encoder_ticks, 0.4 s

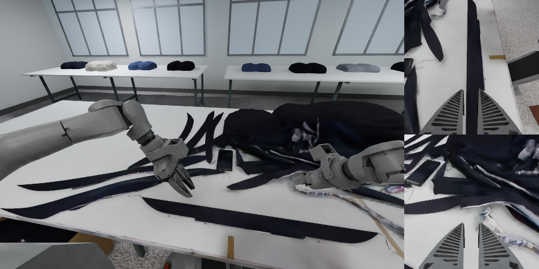R joints -109 -67 22 -125 95 -60 -31, 227 -349 75, 57 9 -82, 16 -99 0, 31. L joints 30 63 61 -118 -19 35 -71, 169 83 108, -10 -49 -87, -98 19 0, 30. Base. Camera -235 27 593, 85 1 -52, 0 -100 -2
809,1291,2300,627,3129,1364,1700,31,2394,2764,2745,709,1832,2451,1237,30,0,0,2048

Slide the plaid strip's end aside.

809,1291,2299,627,3128,1363,1700,31,2394,2764,2745,709,1833,2451,1237,29,6,2,2049
